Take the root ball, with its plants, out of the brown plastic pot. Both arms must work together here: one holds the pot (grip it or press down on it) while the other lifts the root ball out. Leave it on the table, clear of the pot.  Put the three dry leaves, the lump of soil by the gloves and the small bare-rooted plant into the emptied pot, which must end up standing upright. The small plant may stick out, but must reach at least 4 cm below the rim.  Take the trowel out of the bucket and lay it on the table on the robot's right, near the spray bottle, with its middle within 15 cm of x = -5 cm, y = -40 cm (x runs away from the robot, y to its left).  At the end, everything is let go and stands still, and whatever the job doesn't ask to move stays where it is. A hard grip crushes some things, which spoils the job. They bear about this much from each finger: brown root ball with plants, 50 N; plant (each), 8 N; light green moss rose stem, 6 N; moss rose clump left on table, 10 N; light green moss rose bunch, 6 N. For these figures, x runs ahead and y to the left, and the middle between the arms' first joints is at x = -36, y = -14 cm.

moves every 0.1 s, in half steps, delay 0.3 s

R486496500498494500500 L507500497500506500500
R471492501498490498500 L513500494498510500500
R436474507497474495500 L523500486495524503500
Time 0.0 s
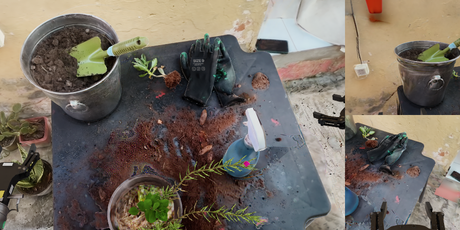C563 R594676342446558561576504564070e612659227 L410674314496528596600503503071e452662179

R407458510495462495500e575452558 L534498482493536503500
R390442513497456493500e585436580 L550496468493544505500
R391446509496456489500 L570496460493548505500
R383442506497456491460 L583498454491548505472
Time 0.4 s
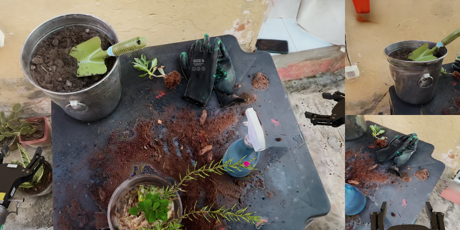C563 R581671343437559550565506576070e618656235 L417674312513530594599503486071e446659177

R379438505501456494460 L587496454491548505472
R377444495503454496460e526430608 L591496457493550503482
R376450486505452497461e515428608 L590500459491552503500
R384472469507450493473 L591502457491550503500
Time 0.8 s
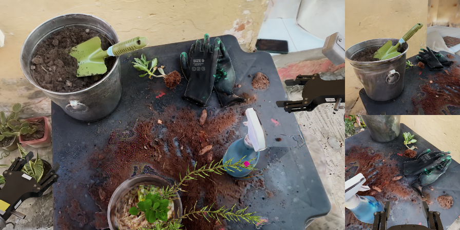C563 R558661343428564527539505592039e628645253 L433672303543536583588504452046e437652174

R378478456509448497489 L589500457493550503500
R377486448508448499500 L594496448493552503500e434448517
R376494442508450499500e448488578 L595492444493552503500e428438518
R377500438506450499500e440488577 L588496438495550507500
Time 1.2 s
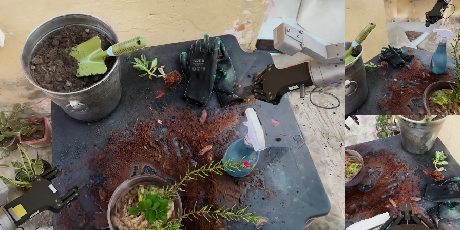C563 R536656338424565505509503600000e627636270 L450673295566540563568502427043e428647175

R381504438507452497500 L581492441497548506500
R379510440504452499500 L558492459499540506500e452462542
R377516438502450498500 L537494476499534506500e453460549
R387536440503448494500e404458574 L518502489499524506500
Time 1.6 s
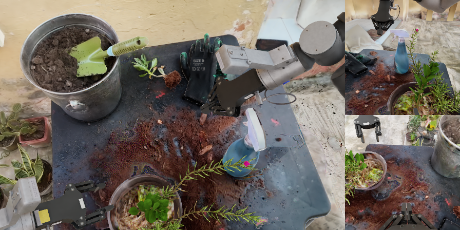C563 R510657324429567479470499595000e613635287 L470671282584544531534500406043e416638180

R395550439503448492500 L513502498500516502500
R421570452503454492500 L506502501500508502500e480478523
R439580455501456494500 Le475464514
R466566472501472494500 L496504499
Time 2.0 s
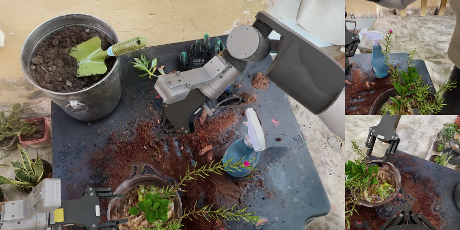C563 R489662313440568458442498581000e597632299 L476671278587546516518500402043e411634186

R480544484501486496500
R492520497e488486508 Le489480504
R498508498e499484506 Le489480504
R503500505 L496502497
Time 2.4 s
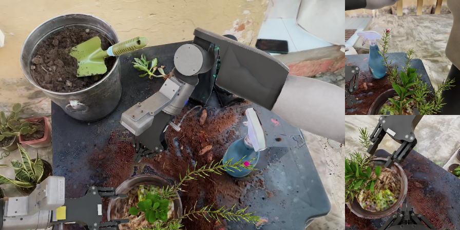C563 R479676305454570445423500564000e581627305 L476671278587547513515500401043e408630189

hold
hold
hold
hold
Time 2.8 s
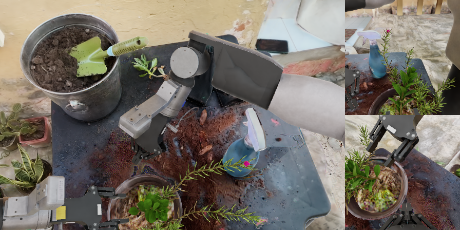C563 R478677304455570445422500563000e580626306 L476671278587547514515500401043e407628189

hold
hold
hold
hold
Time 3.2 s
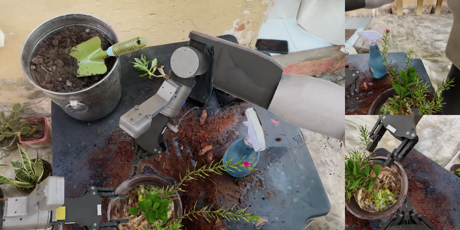C563 R478677304455570445422500563000e580626306 L476671278587547513515500401043e407628189

R501508496498504500500 L512506502
R503514494494508499500 L524512504
R510528488490512498500 L542518503500498498500
R511534486488516498500e527498499 L552522505e502512513
R511538486488514498500e522494500 L552524503500500498485e501512516
R516542493493510495500 L544522504500502500485
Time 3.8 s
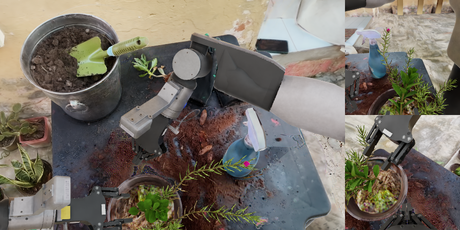C563 R479680304453569445426502567000e582626306 L480673279587547515517501401043e407630190

R509534494496504497500 L538518505500502500491
R508530491 L534514504
R503518496 L520506503
R502508498e500494502 L508500501
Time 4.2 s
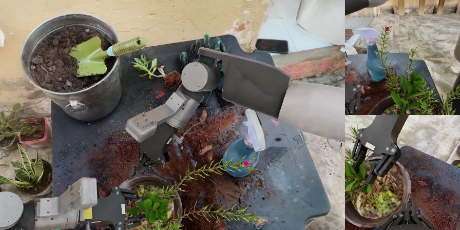C563 R480685302449566445431507572000e585627305 L488677280587547515517500401030e408633192

R500504498e499492504
hold
hold
hold
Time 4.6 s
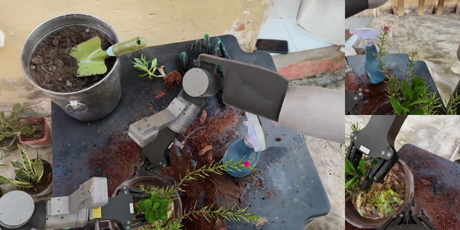C563 R481688301449566444431508572000e585628305 L491679281587547515516500401029e410635194

hold
hold
R500504500
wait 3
R500514500
R500518498
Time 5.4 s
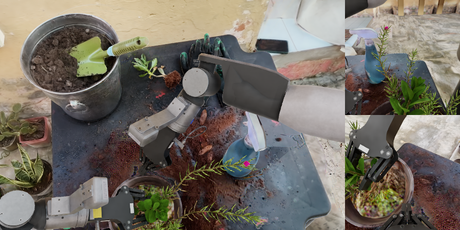C563 R481689301450566445431507572000e585627305 L491679281587547515516500401029e410635194

R501514496
R498508498
R498508500
R500508498
R501510496
